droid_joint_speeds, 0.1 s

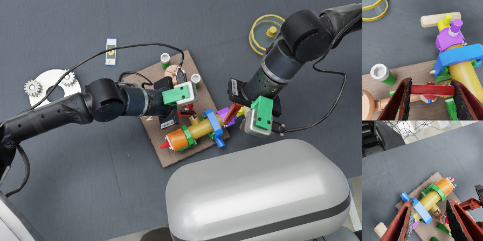R joints 40 139 -50 23 -59 -73, 274 -70 245, -37 52 -77, 48 82 32, 29. L joints -21 145 -63 7 42 19, 353 6 130, -8 -72 -69, -100 9 2, 37. Camera 166 75 1037, 17 -5 -98, -26 -96 0

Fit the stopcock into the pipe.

[0.00, 0.00, 0.00, 0.00, 0.00, 0.00, 0.67, 0.04, 0.00, 0.01, 0.08, 0.01, -0.03, 1.00]
